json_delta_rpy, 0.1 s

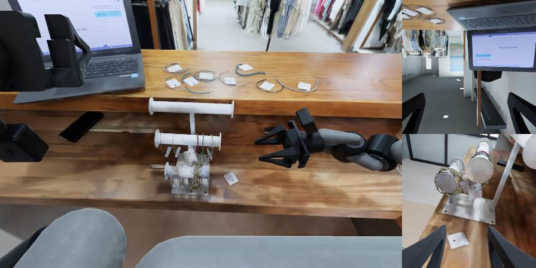R 383 -88 114, -4 98 -22, 99 7 14, 44. L 320 258 382, 93 1 -37, -1 100 -1, 89. Base. Camera 66 61 491, 70 0 -71, 0 -100 0

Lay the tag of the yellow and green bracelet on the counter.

{"right": {"position": {"x": 5.9, "y": 16.3, "z": -9.4}, "rotation": {"roll": 1.8, "pitch": -0.7, "yaw": 2.6}}}
